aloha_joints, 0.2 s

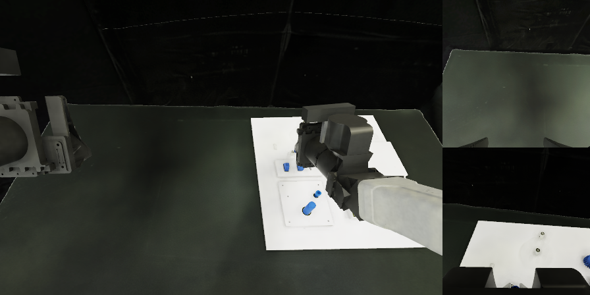R joints 5 102 49 23 0 0, 456 -207 55, 86 9 -51, 10 -100 0, 10. L joints 1 71 72 -42 1 0, 330 253 234, 75 0 -67, 1 -100 1, 73. Camera 136 -12 539, 56 1 -83, 0 -100 -2
[0.015, 1.240, 1.250, -0.741, 0.013, -0.004, 0.98, 0.095, 1.779, 0.856, 0.394, -0.004, -0.003, 0.14]

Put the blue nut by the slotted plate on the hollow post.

[0.015, 1.240, 1.250, -0.741, 0.013, -0.004, 0.98, 0.107, 1.775, 0.863, 0.383, 0.005, -0.004, 0.00]
